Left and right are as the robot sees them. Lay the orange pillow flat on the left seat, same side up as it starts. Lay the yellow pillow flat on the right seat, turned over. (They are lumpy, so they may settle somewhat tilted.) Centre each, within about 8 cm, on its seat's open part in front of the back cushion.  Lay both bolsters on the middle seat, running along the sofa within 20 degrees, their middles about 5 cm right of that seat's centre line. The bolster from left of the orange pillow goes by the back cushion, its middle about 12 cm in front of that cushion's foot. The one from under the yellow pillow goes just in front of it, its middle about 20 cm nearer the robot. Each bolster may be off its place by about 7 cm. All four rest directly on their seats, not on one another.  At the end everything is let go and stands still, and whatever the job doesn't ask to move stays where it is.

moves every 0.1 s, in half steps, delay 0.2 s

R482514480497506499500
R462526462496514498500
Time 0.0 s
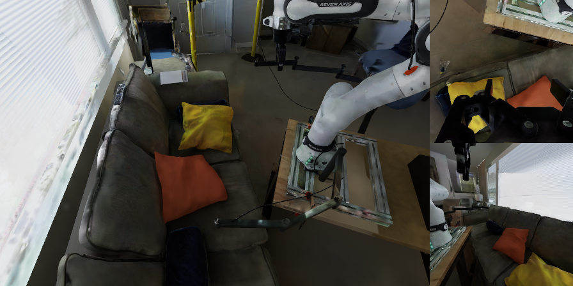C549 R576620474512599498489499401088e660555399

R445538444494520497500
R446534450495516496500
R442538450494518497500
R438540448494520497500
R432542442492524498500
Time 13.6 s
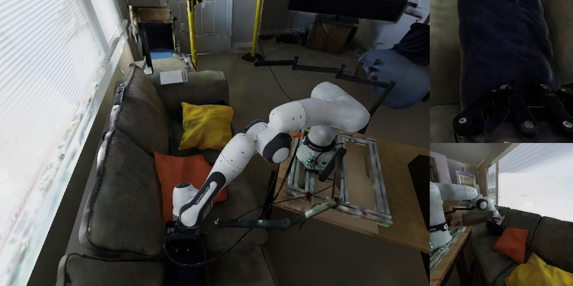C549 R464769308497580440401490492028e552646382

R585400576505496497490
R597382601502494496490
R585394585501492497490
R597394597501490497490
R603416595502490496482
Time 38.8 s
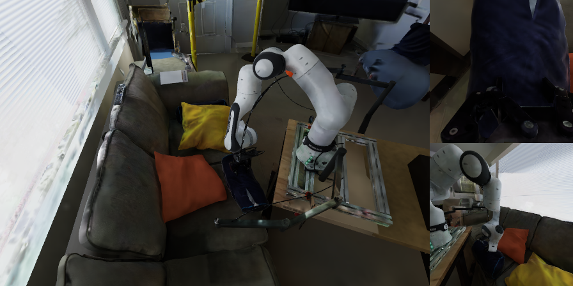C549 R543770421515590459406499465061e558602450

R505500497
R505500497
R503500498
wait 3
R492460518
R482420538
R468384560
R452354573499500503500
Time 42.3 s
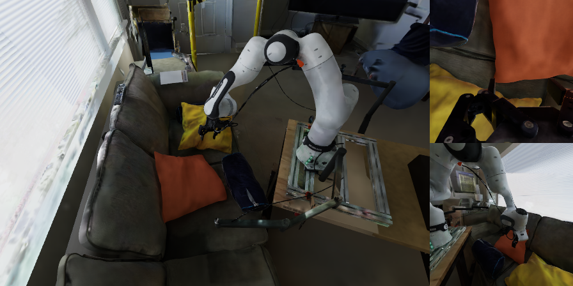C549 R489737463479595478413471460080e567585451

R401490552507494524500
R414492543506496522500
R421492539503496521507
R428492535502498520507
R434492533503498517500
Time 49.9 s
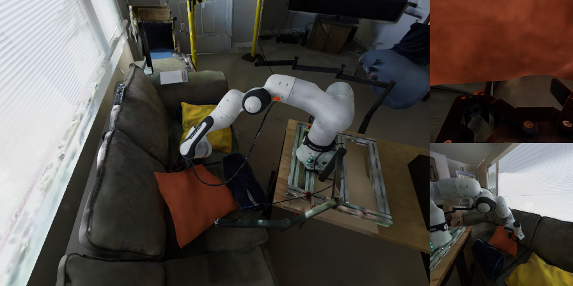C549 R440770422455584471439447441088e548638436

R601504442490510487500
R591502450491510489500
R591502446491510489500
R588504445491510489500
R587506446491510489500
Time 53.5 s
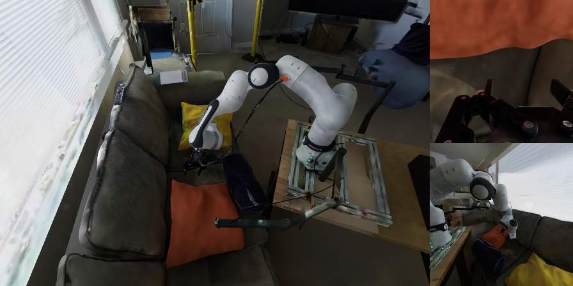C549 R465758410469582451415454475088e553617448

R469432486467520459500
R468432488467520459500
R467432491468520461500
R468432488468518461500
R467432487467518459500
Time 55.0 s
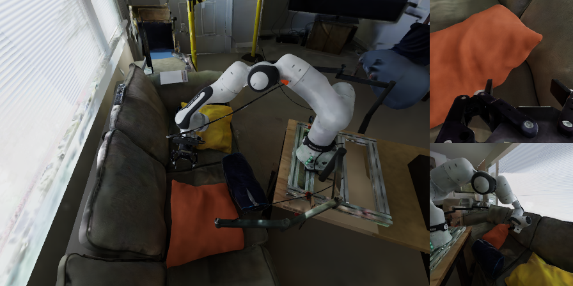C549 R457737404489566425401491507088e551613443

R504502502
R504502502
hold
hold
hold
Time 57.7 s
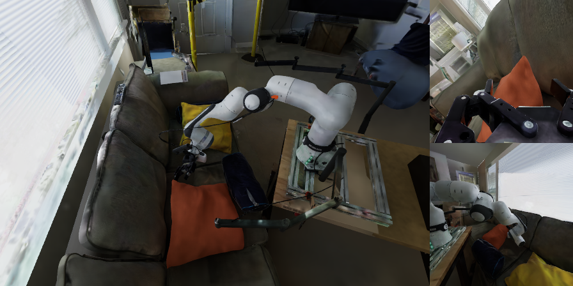C549 R454737386471501404428566522088e554647447

R480500477493506492500
R482502480492508493500
R483502482492508493500
R483502482494508494500e492506474
R483504482495506496500e490504471
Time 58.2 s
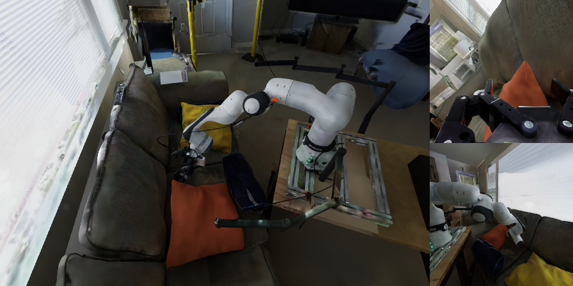C549 R452736381470497405432570520088e553649443

R485504486
R489504488502502499460
R490502494502502499460
R493502500502502499460
R495502503502502499460
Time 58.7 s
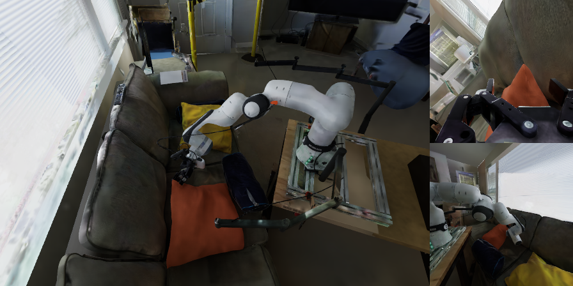C549 R450736378468495405433572519080e552650441

R495504503502502499460
R497502499502502499460
R498500497502500499460
R500498496500500500461
R500498496500500500468
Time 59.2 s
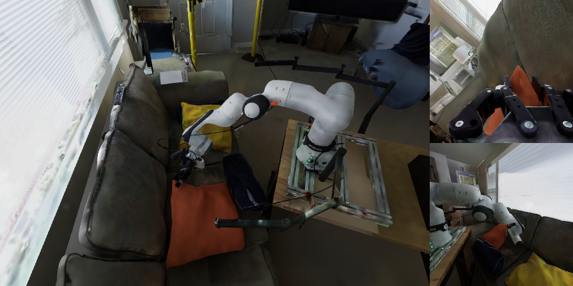C549 R449737379467496406434572520039e552650440

R501498497500500500469
R502498499499500498469
R500496500499500498470
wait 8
R497492474500494493490
R491486448501486490490
R488490424505482481490
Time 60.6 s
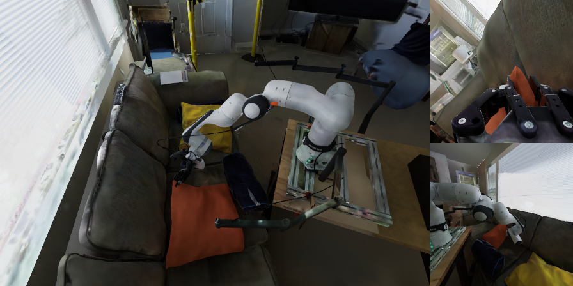C549 R449737378467496406433572520030e552650439

R487496408508482477490
R498512395509484472490
R513526386510486469490
R528536403508488474490
R550548395505492476490e487486452
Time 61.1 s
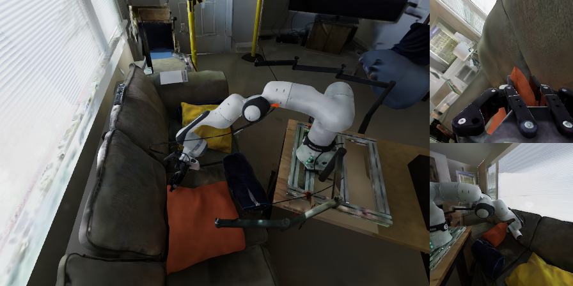C549 R444732369472501404439577519030e549648433

R569558387502496476490e487478457
R579564388503496477490
R592568378504496479490
R592566383508496482490
R574550400508502486490
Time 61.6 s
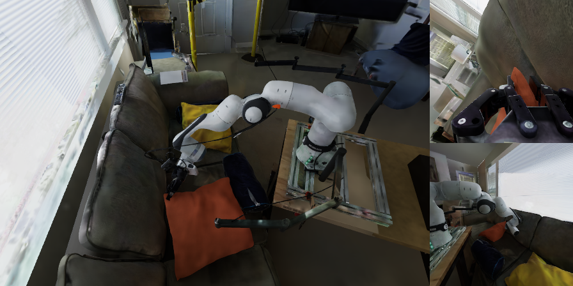C549 R443732358471504404446582520030e547644428

R544524440508502493490
R526510462508504498490
R519508473507504500490
R518510471506504499490
R519512468504504500490e497486486
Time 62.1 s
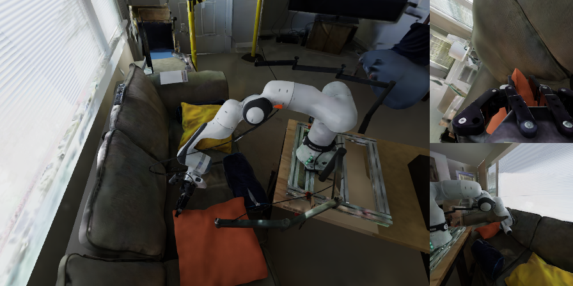C549 R456740340472508404455587520028e546640423

R517512469504504500490e497488483
R515512473505502501490
R513510474506502503490
R511508475506500503490
R512510477506502503490
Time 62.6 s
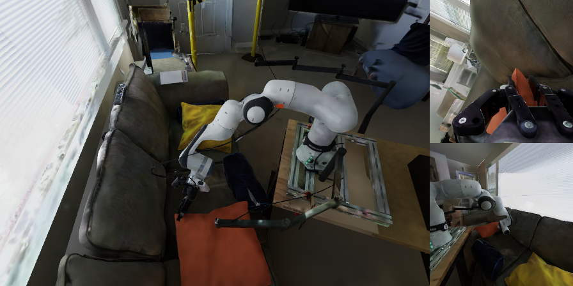C549 R459741336470509405458588521028e545638421

R509510479506500503490
R506510483506500503490
R504508486506500503490
R503508489506500503490
R503508489505500504490
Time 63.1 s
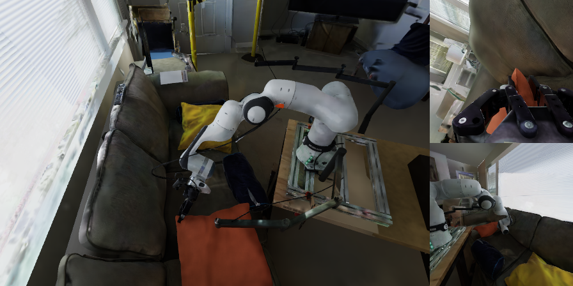C549 R460741334469509405459589522028e545637420

R503508489505500504490
R504508491505500504490
R503508494
R502508496
R502506499
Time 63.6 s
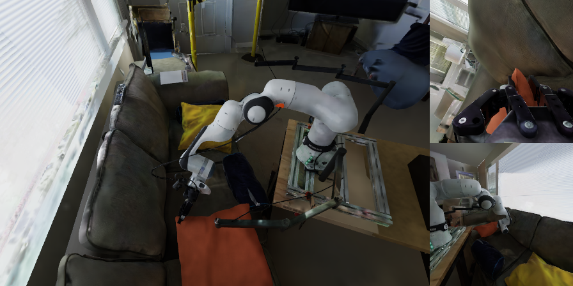C549 R460741333469510406459588523028e545637420

R503506501
R503504501
R503504501
R502504499
hold
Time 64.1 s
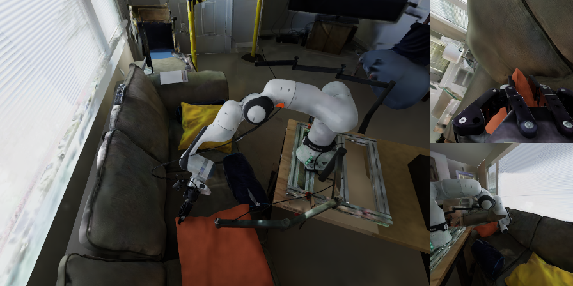C549 R460741333468511406458587524028e545637420

hold
R513512474498504497490
R524522449496508493490
R533528426494512490490
R538534414491514489490
R536532410491516489490
R529530414490518490490
R525528419490518490490e506534455
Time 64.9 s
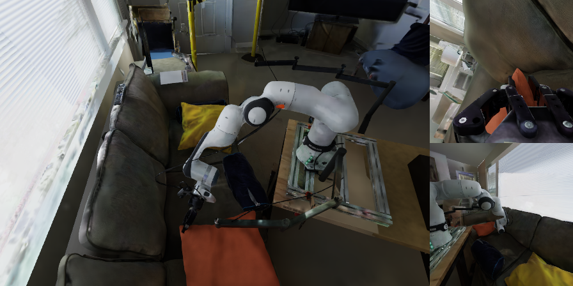C549 R467746323465511407464590525027e545639417

R521528424490520490490e506534450
R517526426490520490490
R516528427488520491490
R512532429484522488490
R503532441482522489490
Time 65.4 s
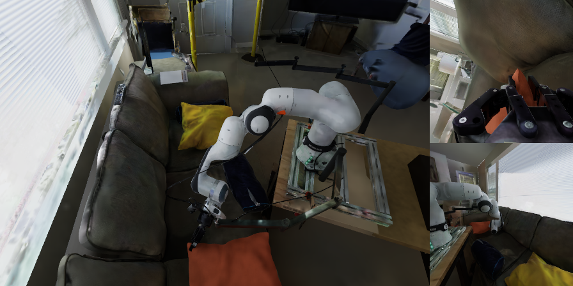C549 R476752306458511410472593524027e546644409

R498540453480524489490e524562445
R494542465479524491490e528562440
R490540471478522494490
R485526478483518498490
R480522486483516498490
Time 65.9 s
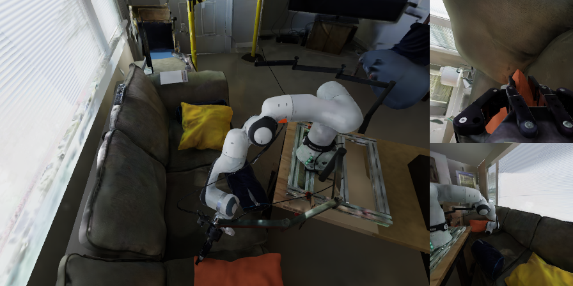C549 R483760295450508414483596520026e549652401

R475518493484516500490e524536454
R475516496484514500490e525532451
R478512494484512500490
R478506490486510499490
R477504492487510501490
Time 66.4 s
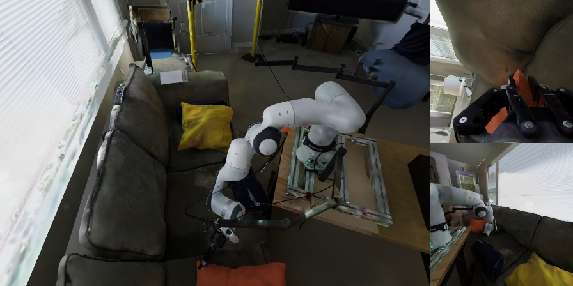C549 R486766291444505417487598515026e552658394

R477506497487510501490e525524458
R480506498485510502490e528522452
R478500499487508501490
R477492497488506502490
R476488498490504503490
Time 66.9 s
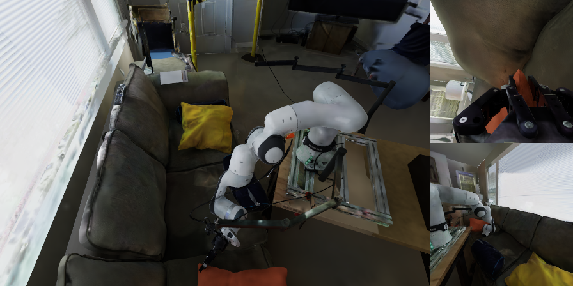C549 R486769290441504419489599513026e555661389

R474486503490504503490
R475488505490504503490
R475488505490506503490
R477488504490506503490
R483488503492504502490
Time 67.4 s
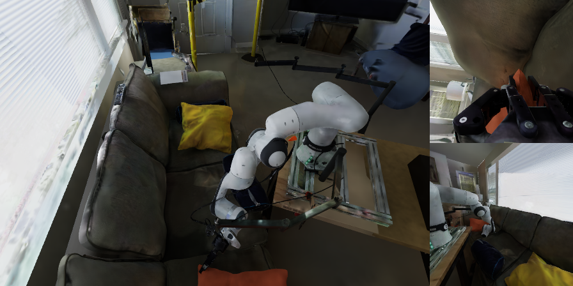C549 R486770289441503420489599512026e556661386

R489490502493502500490
R495492499
R498492497
R502494496
R502496496
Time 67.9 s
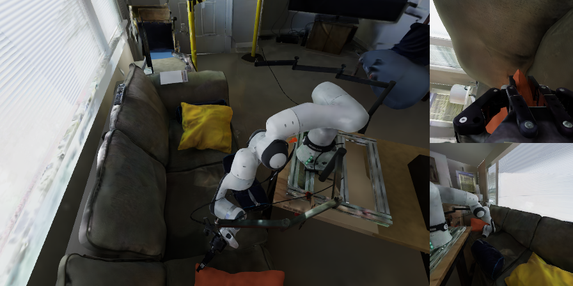C549 R483769290439500421488599509025e557663385

hold
hold
hold
R501498502500500500540
R501498502500500500540
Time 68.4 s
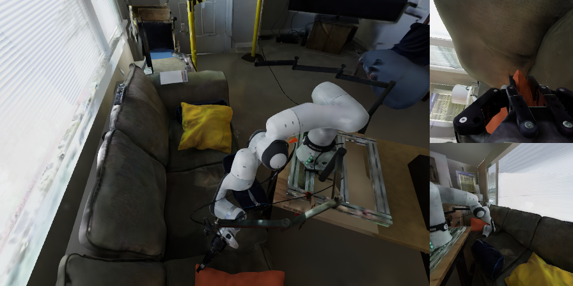C549 R484768289439499421488599508025e557663385

R501498502500500500540
R504506502505500501540
R505510504508500502540
R503510505508500502536
R505510504508500502528
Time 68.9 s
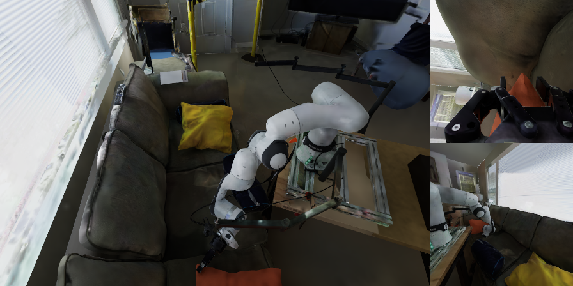C549 R483767289439497421489599505055e557663385

R503510505507500500520
R502508503505500501511
R502504503
hold
hold
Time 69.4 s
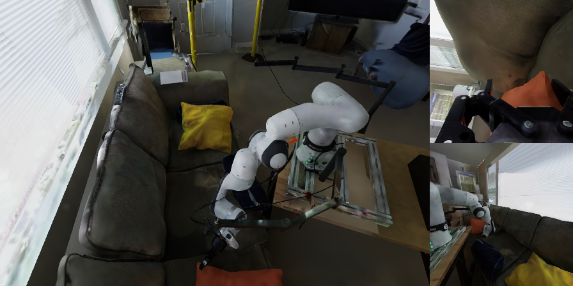C549 R484768289439499421488599508088e557663385

hold
hold
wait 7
R516498521
R534496543
R546486561506494506500
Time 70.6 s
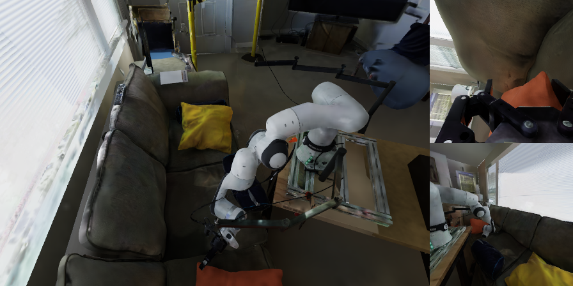C549 R484768289439499421488599508088e556662386

R554476570511488515500e463430524
R551464561518478524500e467420510
R546456545524472530500
R542450529527466535500
R540446518528464537500
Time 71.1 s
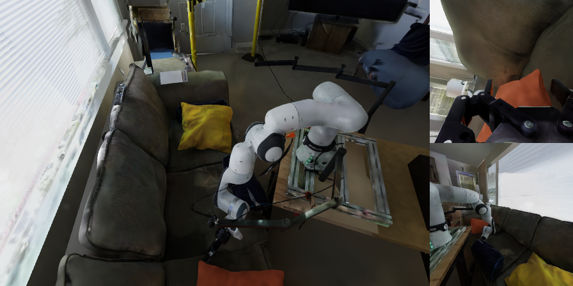C549 R490768300441502419482597515088e552655390

R543448515528464537500
R545452511530464536500
R547454510530464536500
R547456510530462536500
R545458511530462536500
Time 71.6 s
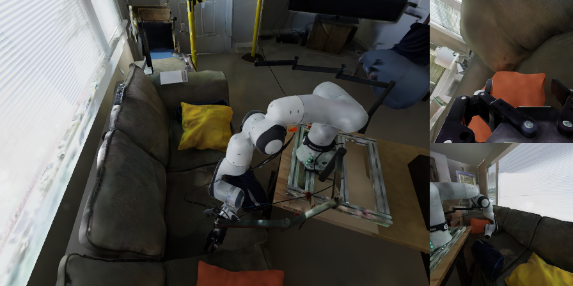C549 R494761307455508411458586529088e549641390

R545460511530462536500
R545460511532464535500
R545462511532464535500
R545464511533464534500
R544464509533462534500
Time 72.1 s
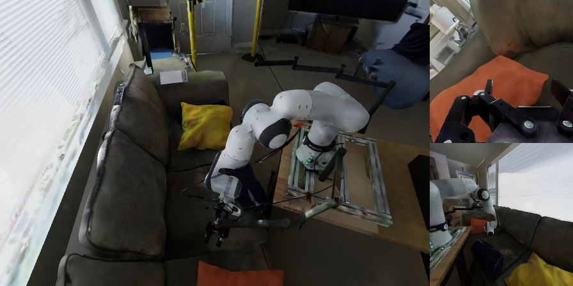C549 R498756312468516407436569534088e548629387

R543464510533462534500
R543464510533462534500
R543464510533464534500
R543464510533464534500
R535472501523472524500
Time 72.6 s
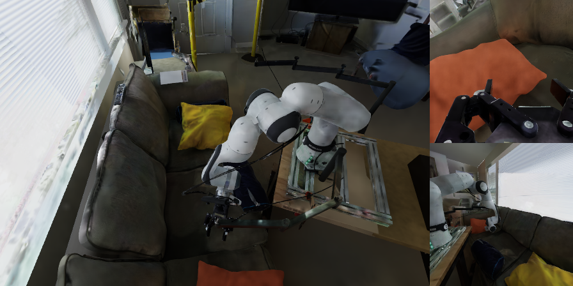C549 R503750318481532407415543532088e551615383

R527480494512480514500
R521490488506486506500
R515500487501490502500
R513504486501490502500
R511502482500490500500
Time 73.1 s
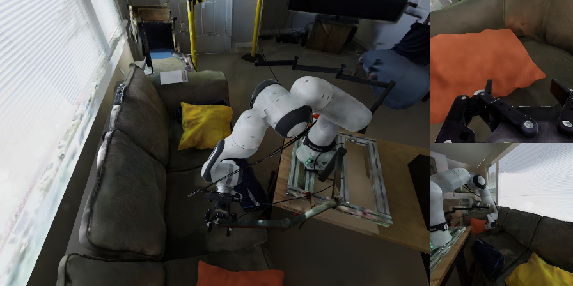C549 R506745321486541410408528527088e554605380

R506502483500492500500
R501502486
R497502490
R495502496
R495504499
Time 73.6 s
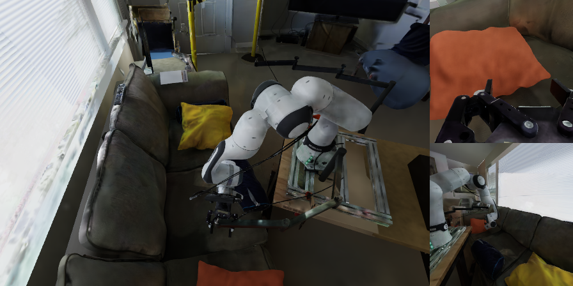C549 R508745320489542410407528524088e555605379

R497504502
R498504501
R500506500
R502504499
hold
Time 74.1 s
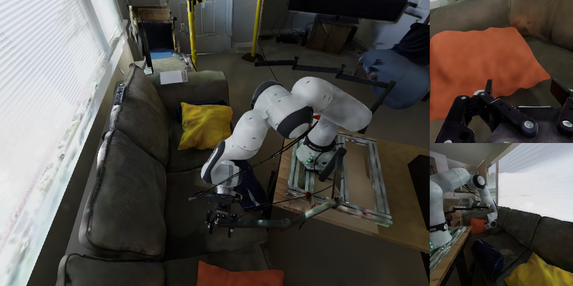C549 R508745319490542410407528524088e555605379

hold
hold
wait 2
R497472539
R495446579
R490422616500502500493
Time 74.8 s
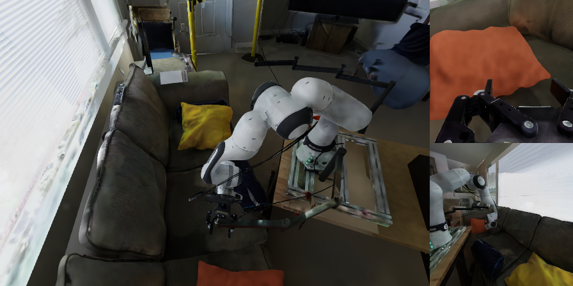C549 R508746319490542410407528523088e555605379

R492398638498504501493
R497396631498504501493
R506402614
R514414596500502500500
R517434562
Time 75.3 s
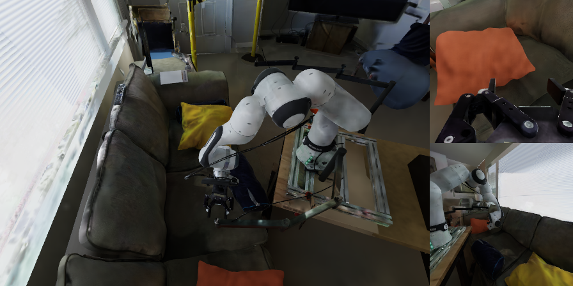C549 R504736339490542410407528523079e555598386

R520442560503498501500e521438541
R522444566504496502500e524440542
R521442580506496503500
R513448571505500504500
R517446573506498506500
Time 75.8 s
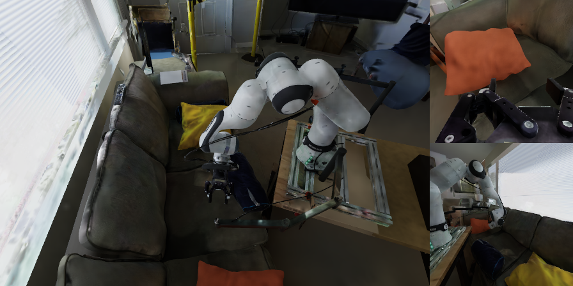C549 R506728351492543410406527522078e556590393

R522448575508496507500
R527448584509494508500
R522454566507496508500
R525456568509494511500
R531460574511492512500
